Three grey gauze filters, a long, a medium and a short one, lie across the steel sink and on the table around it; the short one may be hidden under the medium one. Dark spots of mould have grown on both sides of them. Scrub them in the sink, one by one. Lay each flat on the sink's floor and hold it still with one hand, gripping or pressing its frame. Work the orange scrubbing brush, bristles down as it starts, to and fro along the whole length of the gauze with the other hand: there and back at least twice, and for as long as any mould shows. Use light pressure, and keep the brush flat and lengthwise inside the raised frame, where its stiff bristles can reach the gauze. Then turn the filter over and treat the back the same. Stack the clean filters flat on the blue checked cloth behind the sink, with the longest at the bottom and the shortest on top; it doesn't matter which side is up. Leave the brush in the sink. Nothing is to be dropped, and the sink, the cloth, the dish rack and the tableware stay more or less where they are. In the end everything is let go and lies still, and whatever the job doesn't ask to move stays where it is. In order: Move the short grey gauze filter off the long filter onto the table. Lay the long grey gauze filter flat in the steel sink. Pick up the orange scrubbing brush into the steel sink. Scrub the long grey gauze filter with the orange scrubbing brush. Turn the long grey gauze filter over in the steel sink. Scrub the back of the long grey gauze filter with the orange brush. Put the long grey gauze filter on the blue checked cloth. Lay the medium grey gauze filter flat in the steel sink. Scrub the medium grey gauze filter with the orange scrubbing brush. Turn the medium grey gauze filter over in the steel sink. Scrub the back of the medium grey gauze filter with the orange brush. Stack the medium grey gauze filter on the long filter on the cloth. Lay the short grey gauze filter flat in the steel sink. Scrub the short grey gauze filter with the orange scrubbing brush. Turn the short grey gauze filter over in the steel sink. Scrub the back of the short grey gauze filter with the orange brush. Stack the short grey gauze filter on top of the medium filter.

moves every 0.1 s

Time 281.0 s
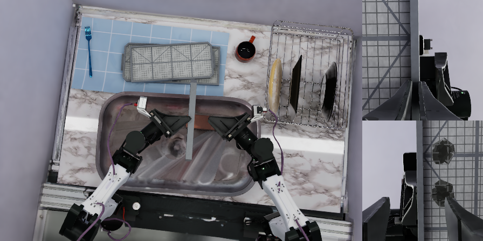C583 R523806294433500574498600499045 L504806294573502568501400502007

R500502501
hold
hold
hold
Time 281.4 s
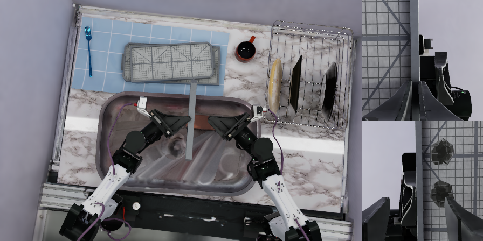C583 R523806295433500574498600498045 L504807294573502568501400502007

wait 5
R493498499
R487497497501501500500
R478495498
R475492500
R483491504
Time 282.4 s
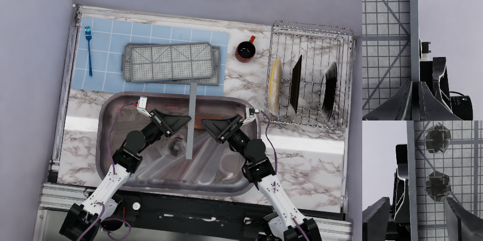C583 R516808292431502572499600497045 L504807294573502568501400502007

R488487507502503501500
R490486507503503501500
R488488506502502501500
R487490504
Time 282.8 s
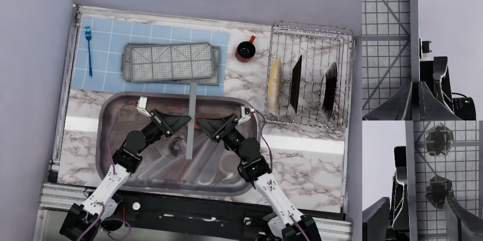C583 R513808293431502573500600496045 L504807294573502568501400502007

R491490504503502501500
R493489504503502501500
R493489504503502501500
R492488504504502502500
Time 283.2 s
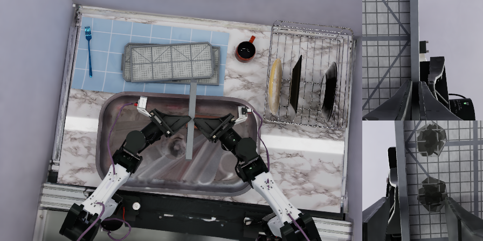C583 R511810293432504573501600495045 L504807294573502568501400502007

R491488504504501502500
R490487504504501502500
R492484504505501502500
R494481503506501503500
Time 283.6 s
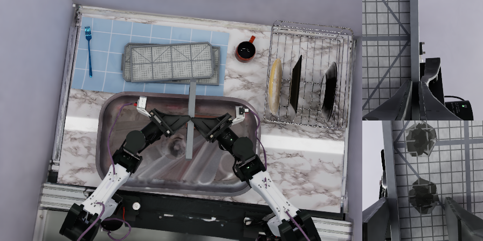C583 R510811294433506574501600494045 L504807294573502569502400502007

R495481502506501503500
R495481502506500503500
R495481501506500503500
R495481501505500503500 L501499498
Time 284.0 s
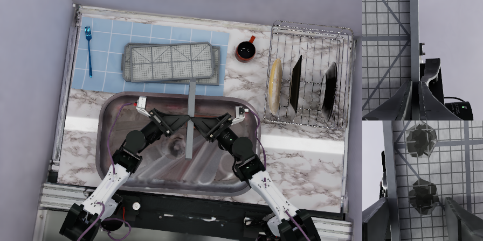C583 R509811294433505574501600494045 L504807295572502569502400502007

R495481501505500503500 L501500498
R496482500505499503500 L502500497
R497485499505499502500 L502502496
R497487498504499502500 L503504495
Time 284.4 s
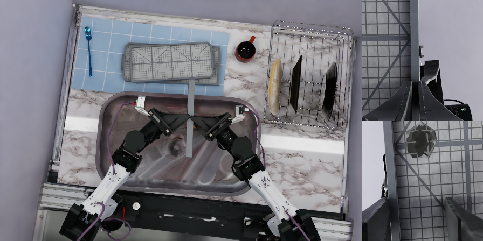C583 R509810295434504575501600495045 L504805295571500570501400500007

R497488498504499502500 L503505495498502500493
R497489498503499502500 L503505495498502500493
R497489498503498502500 L503505495498503501493
R498490497503498502500 L503506495498503501493
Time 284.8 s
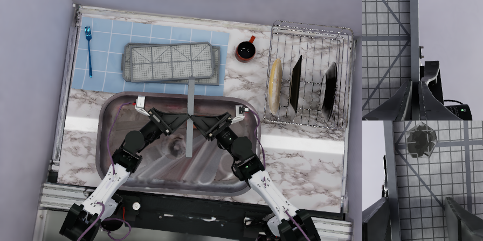C583 R509809295435503576501600496045 L503805296571500570500400499007

R497491497503498502500 L503507495497503501493
R497491497503498502500 L503507495497503501493
R498491497503498502460 L503507495497503501493
R498492497502498502460 L503507495497503501493
R498495497501498501467 L503506495498503501493
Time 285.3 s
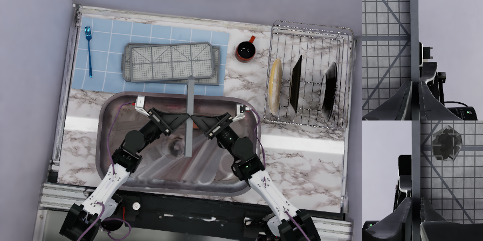C583 R509805296435498576499600502007 L503805296571500570500400500007

R498508495497497499493 L504505494498503501493
R498508495497498499493 L504506494498503501493
R498508495497498499493 L504506494498503501493
R498508495497498499493 L504506494498503501493
R498508495497498499493 L504506494498503501493
R498508495497498499493 L504506494498503501517
R498508495497498499493 L504506494498503501517
R498508495497498499493 L504506494498503501516
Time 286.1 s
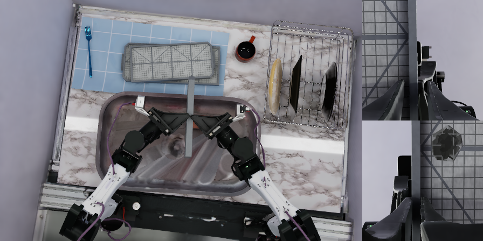C583 R509805296435498576499600502007 L503805296571500570500400500021

R497507495497497499493 L504507495498503501500
R497507495497497499493 L503507495498503501500
R498507495497497499493 L503507495498503501500
R498507495497497499493 L503507495498503501500
R498507495497497499493 L489507496498503501500
R498507495497497499493 L475507497498503501500
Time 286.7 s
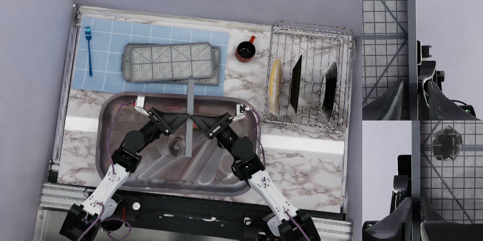C583 R509805296434498575499600502007 L503805295572500569500400500022

R496509491501493494493 L452509496497504505500
R498510489506490489493 L434511498495503510500
R503513488512487482493 L428514498494504519500
R505515487518485476493 L436519491492508528500
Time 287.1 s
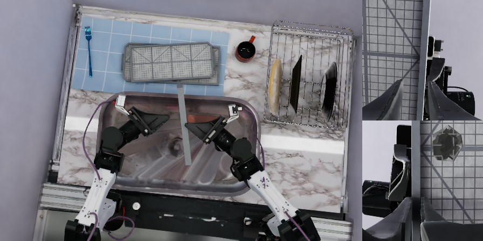C583 R504806289422498563504600508007 L485807294575510566509401504022

R506516486522482472493 L449522485490513534494
R508515486524482470493 L454526481489514537494
R508515485525481469493 L455535478486514539492
R508518482525480469493 L455544476483513541500
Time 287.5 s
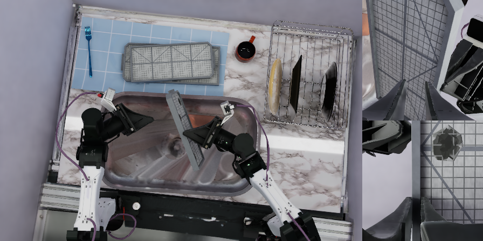C583 R501806282410503544520591535007 L473807292575538554541409506016

R507522481524480468493 L454545473482513542494
R508527481523480468493 L451542471483513543500
R507531481523480467493 L446540471485512545495
R506534479523480467493 L443538472485512546500
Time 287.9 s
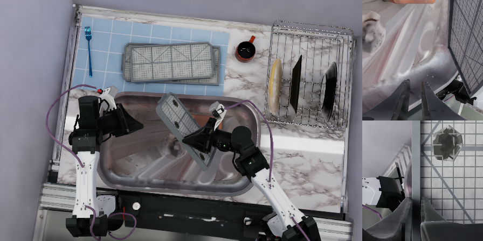C583 R500806276405515526529572563007 L463815287564568537570429508010

R501541476522479466493 L440536472486512547500
R499548474521479465493 L438533473486512547500
R496557475520479464493 L437530473486512547500
R496564476520480463493 L437526474486512547500
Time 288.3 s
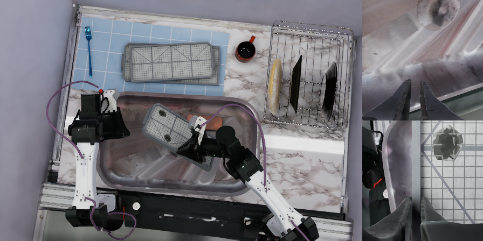C583 R494810266406533508523546586007 L451823281538590522592460504009

R494569477521481463493 L441522477487511544491
R493572478523482463493 L444518480489509541491
R494576480523484465493 L455511486492506531500
R495579484523485466493 L464505490495503522500
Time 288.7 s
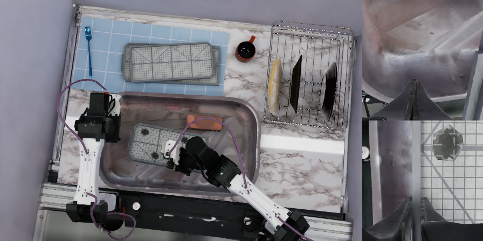C583 R484825253416554496509521597007 L442827277513599512599488495000

R504581493518491472493 L472503493496500515500
R511583501514496477493 L477502494496499511500
R518581508509501483494 L480501494496498510500
R519578510507503487494 L481501494496498509500
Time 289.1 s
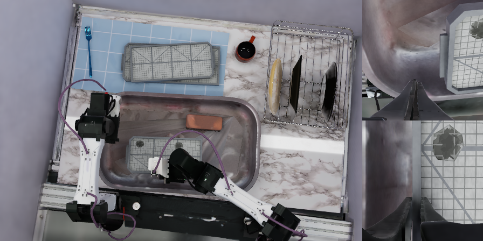C583 R482845248426567495501509600007 L440828276507599510600493494000

R517567513505504491494 L484501496497498508500
R514556512505504493494 L488500498499499506500
R512538513505503494494 L492499499500499503500
R513527512504503494494 L495499500
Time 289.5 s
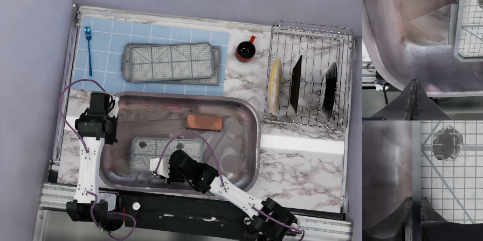C583 R482856249427568496501507600007 L437828275502600507600498494000

R514521511503503493494 L498499501
R517521509502503492494
R518522508502504491494 L501499501
R519523507501504491494 L502499501
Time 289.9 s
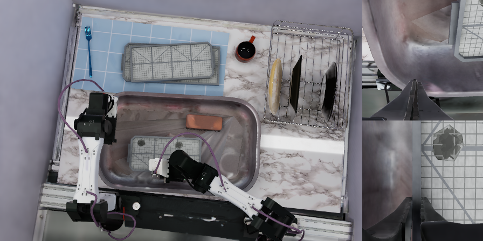C583 R482856250426567498502505600007 L436828275501600507600499495000

R518522506501503492494
R515518504500502493494
R510510503500501496494
R506503503
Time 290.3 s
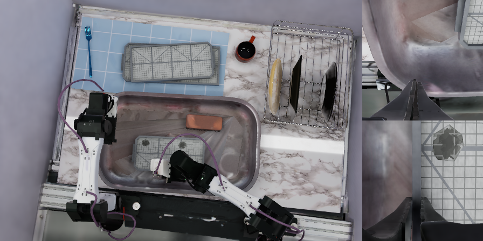C583 R485861250430571500503503600007 L436828275501600508600499495000

R504500502
R503500500
R502500498
R501499498
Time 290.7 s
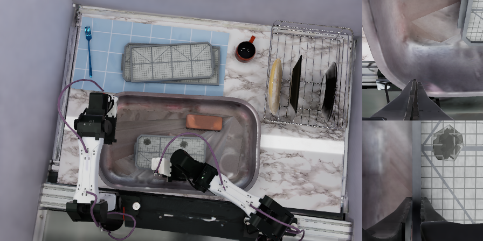C583 R486862251431572500503503600007 L436828275501600508600499495000

R500499498
R500498499
R499498499
R499498499
R499497499
R499497499
R499498499
R499498499
R499498499
R499497500
R499497500
R497505501
R495511501500500502494
R494516502
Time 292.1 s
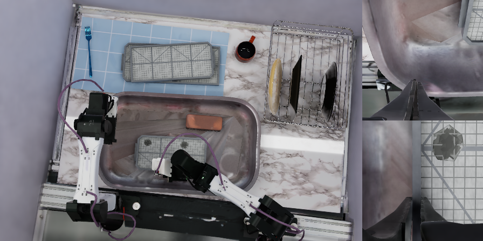C583 R486863250431572500503504600007 L436828275501600508600499495000

R494518502
R493518502
R495517502
R495516501
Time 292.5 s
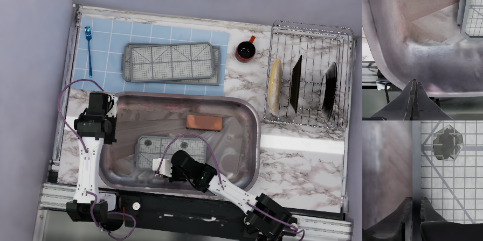C583 R486866250431572500503504600007 L436828275501600508600499495000

R496515501
R497517501
R498517500
R498515500
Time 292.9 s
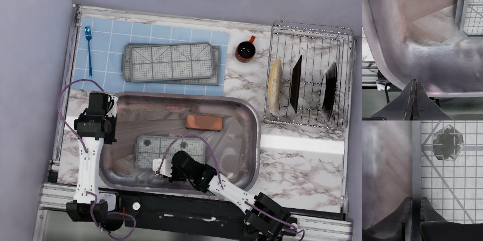C583 R485868250429570501503502600007 L436828275501600508600499495000

R499514499
R500513499
R500513499
R500512499
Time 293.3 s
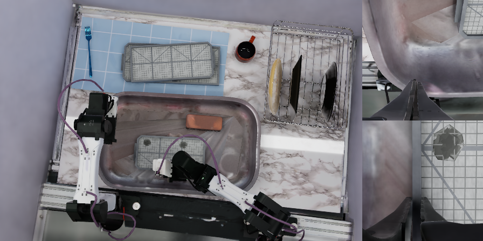C583 R485868251429570501503502600007 L436828275501600508600499495000

R500512499
R501511499
R502510498
R503507498
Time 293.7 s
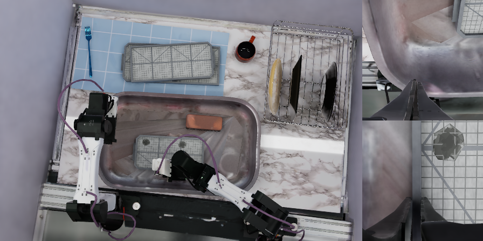C583 R484869251428570501503502600007 L436828275501600508600499495000

R503506497
R503506497
R502502499498501499524 L506511500500500500514
R500498500498501499524 L512522500500500500508
R500496500498501499521 L521541499499499500516
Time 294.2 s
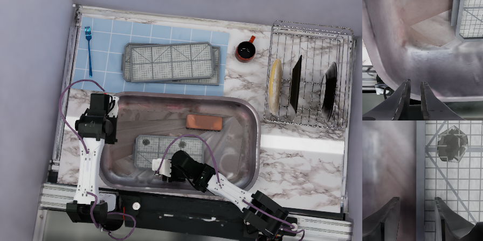C583 R484869250428569499502504600029 L438830275502600509600499494009

R501495502 L529556498498499501507
R502492503 L533564501499498501518
R502489503 L534565505501496501512
R501484503 L528556508503495501515
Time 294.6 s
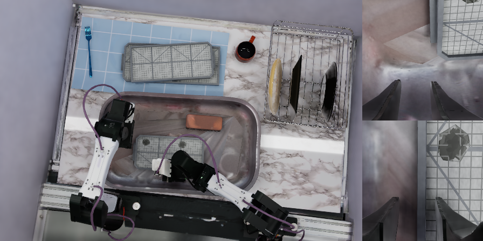C583 R484869250428570498502505600029 L448847273503600506600498491027

R501480503 L524550509503495501507
R500466504 L514535508502495502505
R499451505 L506523506501496502500
R499443508503501502500 L500514503500496503500
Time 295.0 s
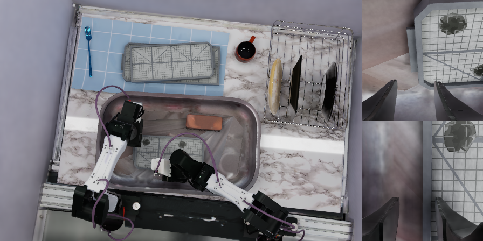C583 R486868249432573496503508600029 L454855276504599510600496494033

R498437511505501504500 L497511499498497503500
R507446523506501506507 L496511496497498503500
R516457534505501507507 L496511494496498504500
R530468551505500508515 L496511494496499503500
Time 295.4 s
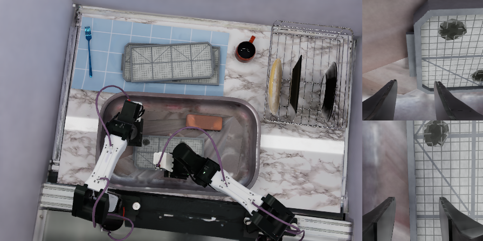C583 R489860255432573498506509599037 L453857276503599509600497495033

R537470563506499510510 L497508495497499503500
R538468570507496512517 L498503498
R537470571508494513511
R536476567507492512518
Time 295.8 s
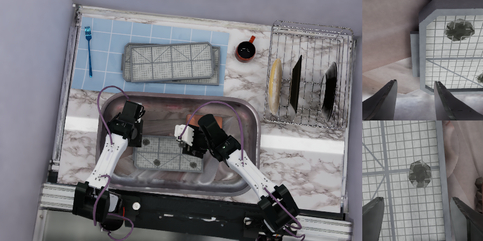C583 R504856279426567503512509599057 L453858275501600508600499496033

R536481563506491511511
R531482552506491510513
R525480543506491509506
R511480522506491507500
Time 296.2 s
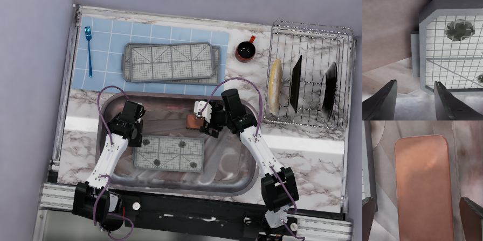C583 R517856298422562504511509599071 L453858275501600508600499496033

R500479508505491505500
R494480498505492504500
R492480497505493504500
R492481499505495504500
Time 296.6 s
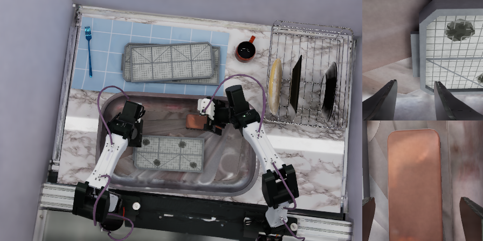C583 R518856299421561501508509599071 L453858275501600508600499496033

R492482500505496503500
R493483501505497503500
R494485501504497502500
R496488500503498502500
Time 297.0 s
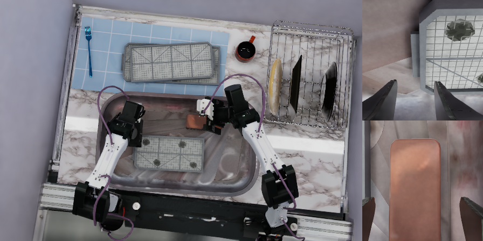C583 R516853299419559500504506600071 L453858275501600508600499496033

R498491500
R500494500
R501495500
R501496500
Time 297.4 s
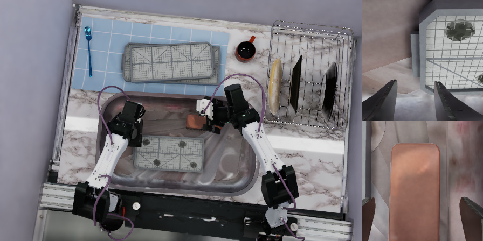C583 R516853299419559500504506600071 L453858275501600508600499496033

R501496500
hold
hold
R501503500
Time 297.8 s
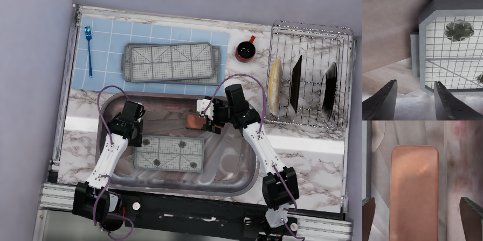C583 R516851299419558500504504600071 L453858275501600508600499496033

R501503499
R501503500
R501503499
R501503499
R501503499
R501503499
R501503500
R500502500
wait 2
R499511499500501499500 L502506498
R498521497500502499500 L503512496
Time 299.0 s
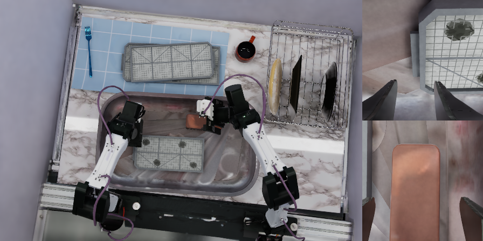C583 R516853298419558500504505600071 L453858275501600508600499496033

R498529497 L504518494
R497530500 L504524493
R496527505503502500500 L503527494
R497527508503503500500 L502527498
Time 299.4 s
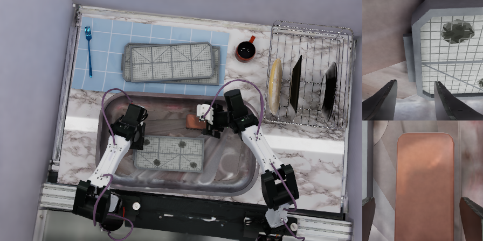C583 R516860296419558500504505600071 L454863273501600506600499494033

R497526507 L501524501
R497521507 L500522502
R498517506 L500521502
R498515504498502498500 L500519501
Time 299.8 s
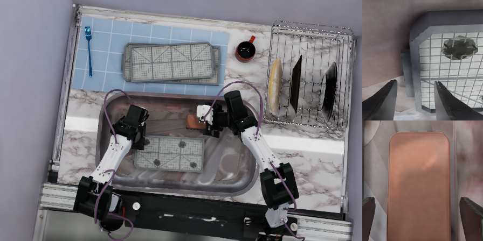C583 R516862297418557503505502600071 L454868273501600507600499494033

R499515502498501497500 L500518500
R499516501497501497500 L500516499
R500516502497501497500 L499516499
R500514502497501498500 L499517498
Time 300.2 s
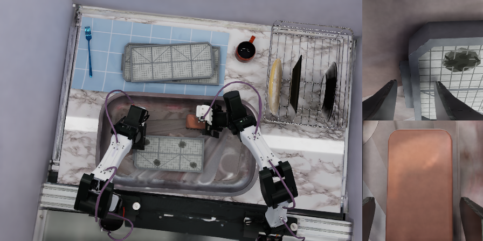C583 R516865297418558501505504600071 L454870274501600508600499494033

R500507503 L499517498
R500499504 L499514498
R499495504 L499510498
R499494504 L499510498
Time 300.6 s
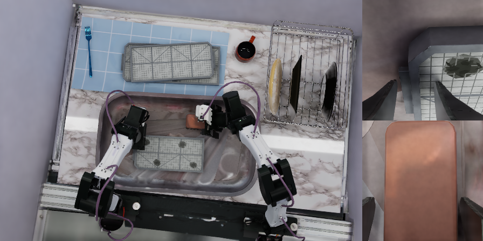C583 R516867297419559501506506600071 L454872274501600507600499494033

R499494504 L499510498
R499495503 L499510498
R499496502 L499510498
R500498501 L499510498
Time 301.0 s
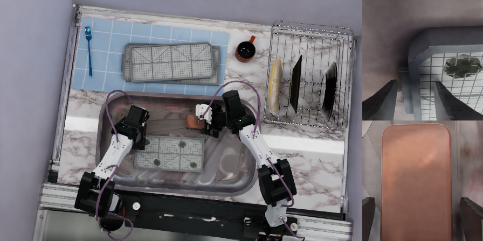C583 R516866297419559502506505600071 L454872274501600507600499494033

R500498500 L499510498
L499510498
L499510498
R500499500501500500460 L499510498
R500499500501500500460 L499510498
R500499500501500500460 L499510498
